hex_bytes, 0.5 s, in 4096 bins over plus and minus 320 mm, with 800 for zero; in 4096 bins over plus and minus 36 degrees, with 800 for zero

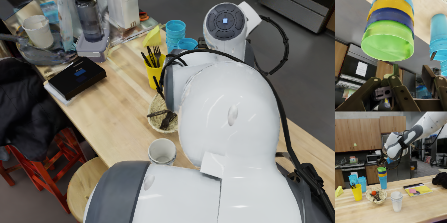R 158 537 664, 18 72 67, -98 7 18, 39. Camera 813, -1 78 62, 100 1 0

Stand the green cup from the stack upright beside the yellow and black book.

7FF8038008017FE8058F7
